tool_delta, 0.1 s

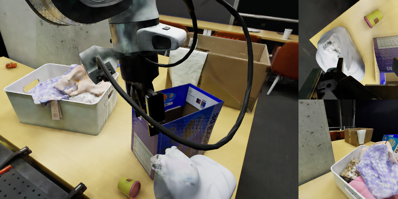R 8 281 346, 14 99 -8, -40 13 91, 80. Camera 558, 3 53 85, 100 -5 0

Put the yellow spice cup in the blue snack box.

R528524516503498526501
